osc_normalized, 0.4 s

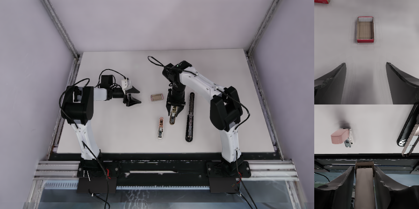R 251 -57 125, -20 11 -97, -14 -99 -9, 26. L 392 135 50, 15 -95 -26, -99 -16 0, 60. Camera -167 -6 957, 49 3 -87, 0 -100 -3

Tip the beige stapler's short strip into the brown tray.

[0.246, 0.117, 0.081, 0.031, -0.442, 0.108, 1.00, 0.000, 0.000, 0.000, 0.000, 0.000, 0.000, -0.39]
